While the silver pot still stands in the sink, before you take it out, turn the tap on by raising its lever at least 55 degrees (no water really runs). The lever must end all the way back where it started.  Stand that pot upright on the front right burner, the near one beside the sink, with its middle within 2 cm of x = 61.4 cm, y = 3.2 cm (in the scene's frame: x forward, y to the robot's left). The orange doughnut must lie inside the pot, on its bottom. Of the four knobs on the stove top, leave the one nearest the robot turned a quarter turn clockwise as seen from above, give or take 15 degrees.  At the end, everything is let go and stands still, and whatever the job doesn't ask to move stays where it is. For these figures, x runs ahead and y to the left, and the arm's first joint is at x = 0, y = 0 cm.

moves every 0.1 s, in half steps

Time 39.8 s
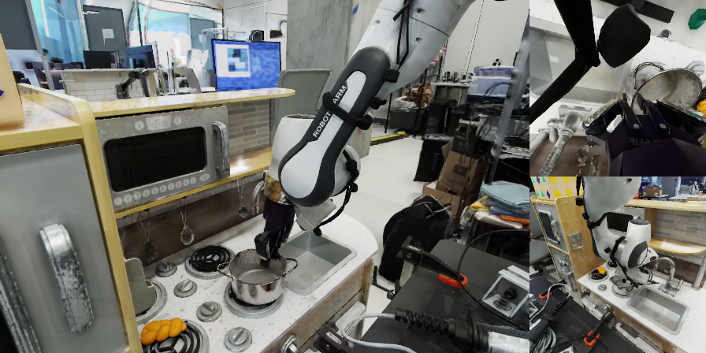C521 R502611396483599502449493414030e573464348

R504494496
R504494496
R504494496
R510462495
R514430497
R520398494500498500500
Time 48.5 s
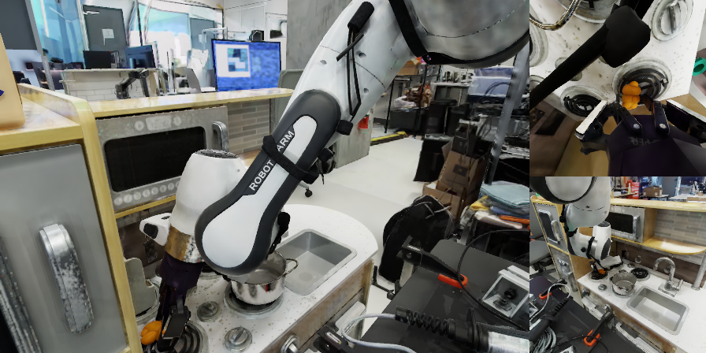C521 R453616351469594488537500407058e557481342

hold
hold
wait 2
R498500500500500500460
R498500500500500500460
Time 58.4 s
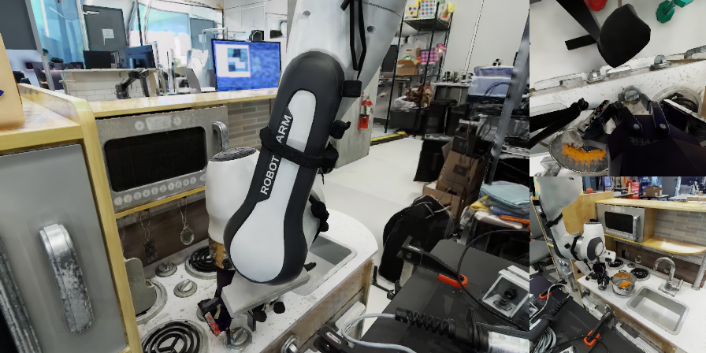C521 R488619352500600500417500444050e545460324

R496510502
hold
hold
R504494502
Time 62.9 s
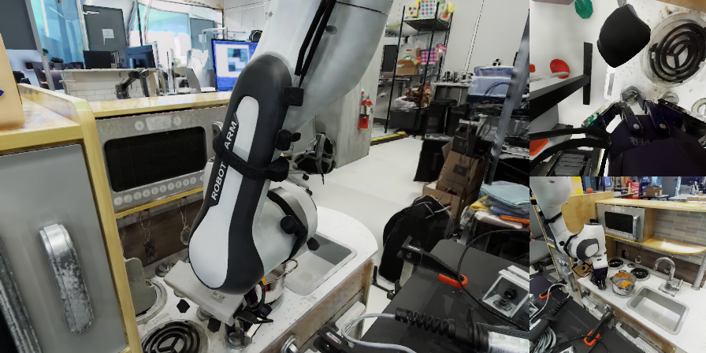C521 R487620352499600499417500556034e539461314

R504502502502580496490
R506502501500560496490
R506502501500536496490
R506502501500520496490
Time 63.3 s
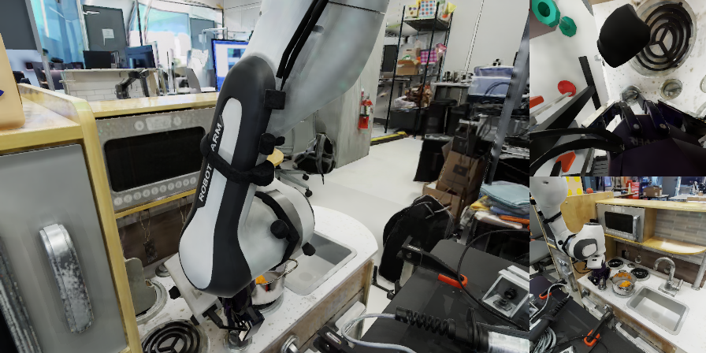C521 R487620352499600500442499581034e537461311

R506502501500510496490
R506502501500506496490
R506502501500504496490
R506502501
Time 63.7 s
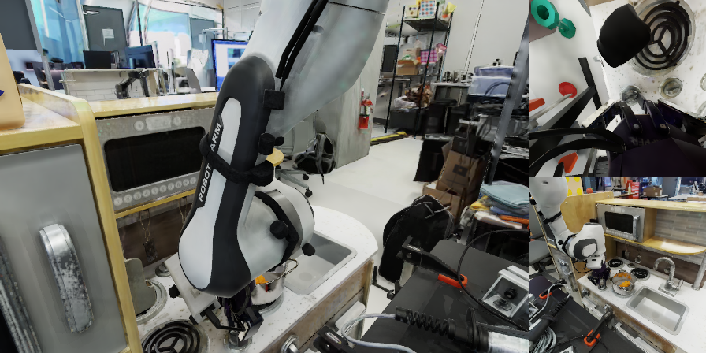C521 R487620352499600500443499582034e537462311

R506502501
R506502501
R506502501500504496514
R506502501500504496509
R506502501500504496509
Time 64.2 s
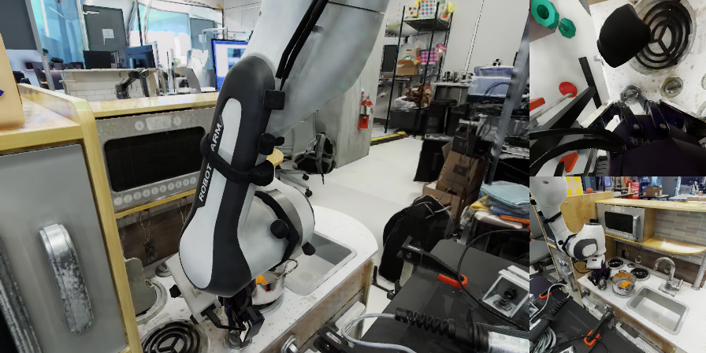C521 R488620353500600500444500583041e537461311

hold
R495502494
R489502491
R489502493
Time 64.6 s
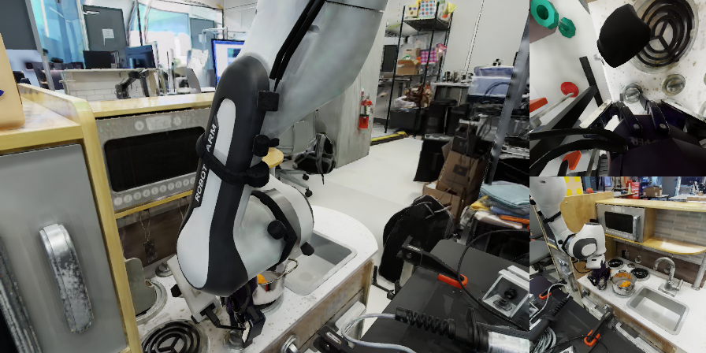C521 R489620352501600500445500584043e536461309

R494502499
R496502504
R499502506
R499504506
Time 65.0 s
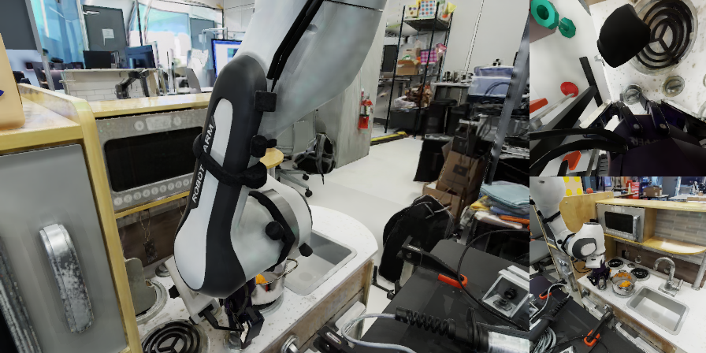C521 R488620352501600500445500583043e536461308

R498476500
R498448496
R503410492
R509374485
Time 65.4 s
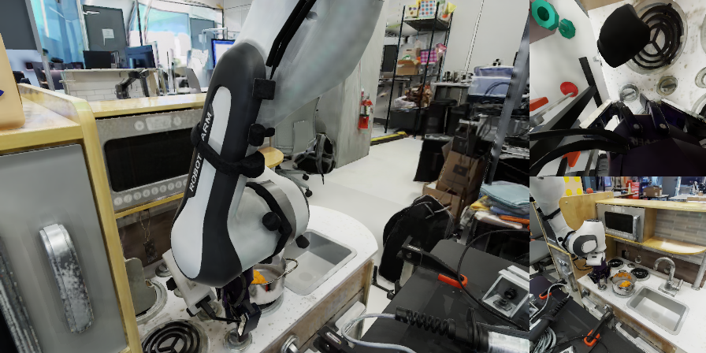C521 R487615353500600501445500583043e537458308

R546358480498500500512
R586354472498500500512
R614370471498500498519
R628386470498500498510
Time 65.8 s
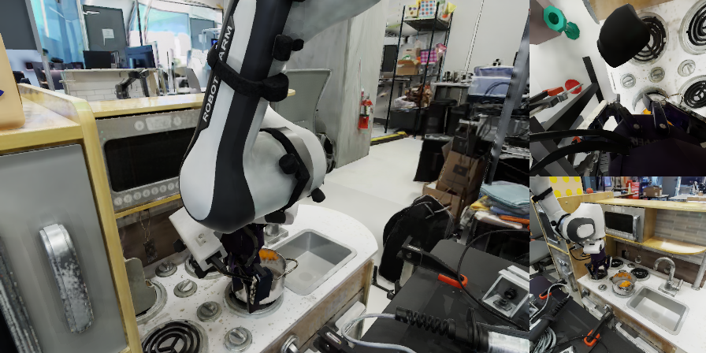C521 R493598354500600500445500584059e544444304

R612410471498498498513
R590428472500498500505
R564446474500498500505
R546460480
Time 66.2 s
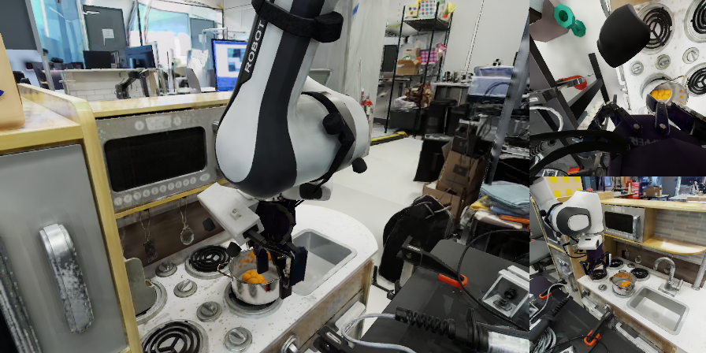C521 R504590352501600499446501584069e552434302

R533472485
R523480488
R517484490
R513486493
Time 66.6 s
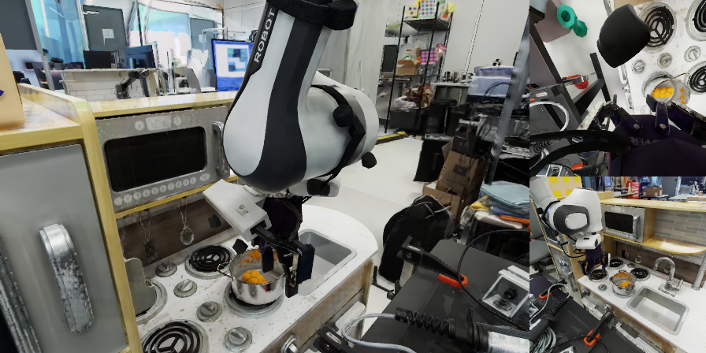C521 R506588351501600498446502584069e554432302

R513486493
R513486493
R512486495
R508488497
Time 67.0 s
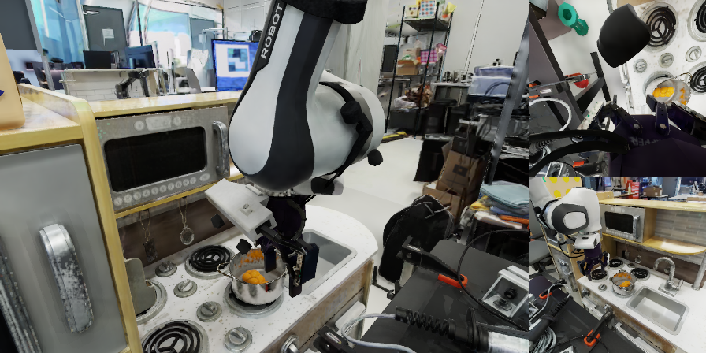C521 R507587350501600499444501583069e555431301

R504492500
hold
hold
R496504502
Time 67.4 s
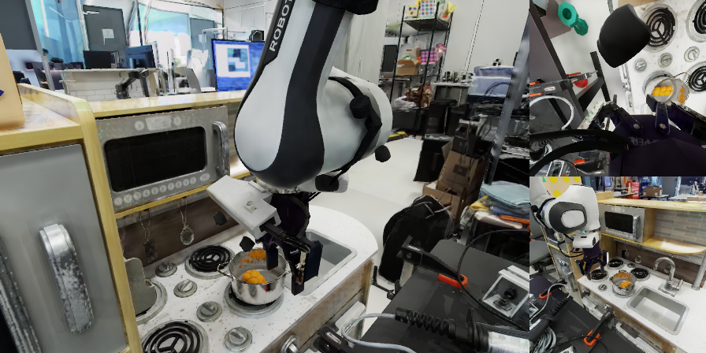C521 R508586350500600500444500583069e556429301

R496504502
R496504502
R496504502
R496504502
R496504502
R496504502
R496504502
R496504502
R496504502
R496504502
R498504502
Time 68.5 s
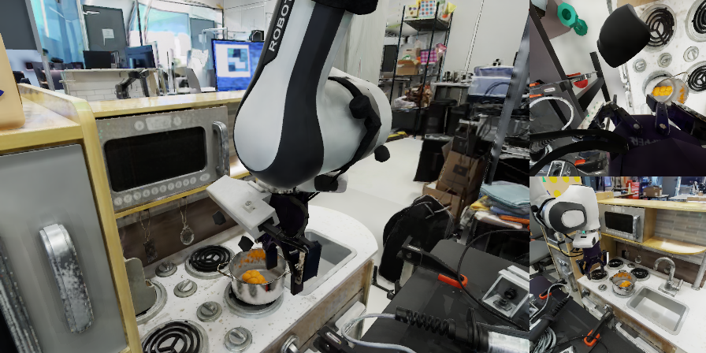C521 R508586350500600500445500583069e556430301

R498504502
R500504502
hold
hold
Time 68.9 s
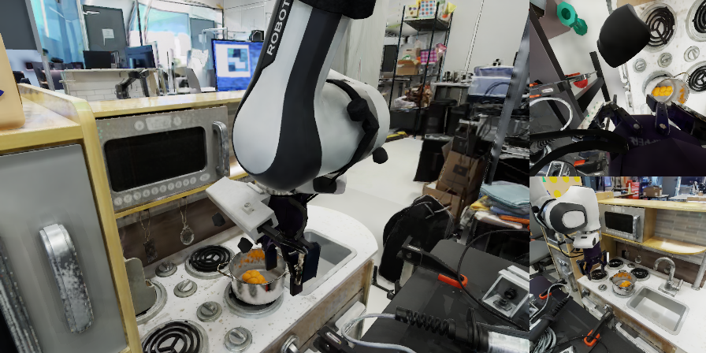C521 R508586350501600500445500583069e556430301

hold
hold
hold
hold
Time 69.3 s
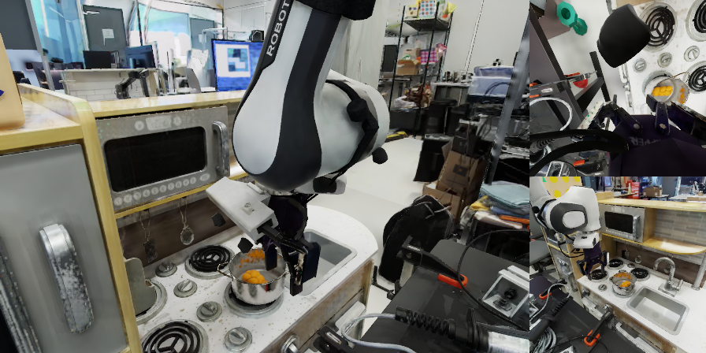C521 R508586350501600500445500583069e556430301

hold
hold
hold
hold
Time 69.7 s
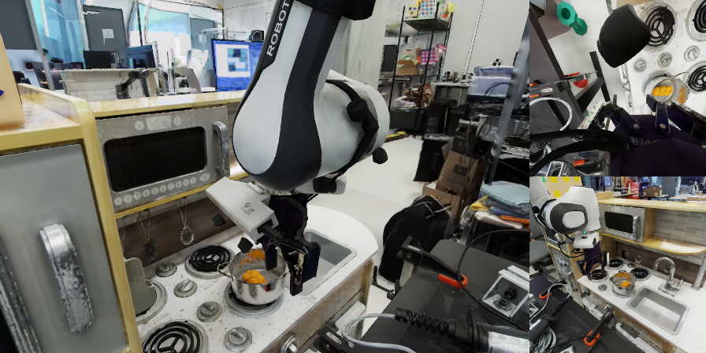C521 R508586350501600500445500583069e556430301

hold
hold
hold
hold
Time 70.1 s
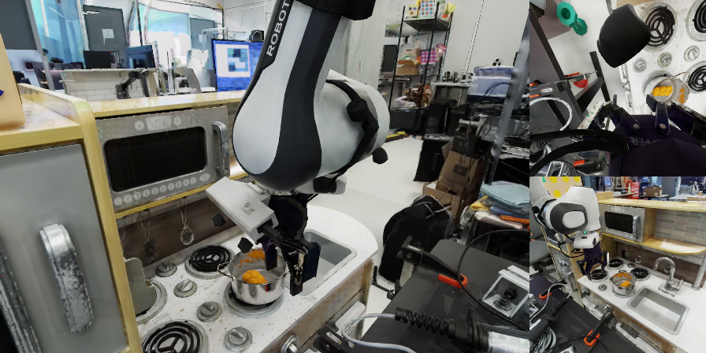C521 R508586350501600500445500583069e556430301

done
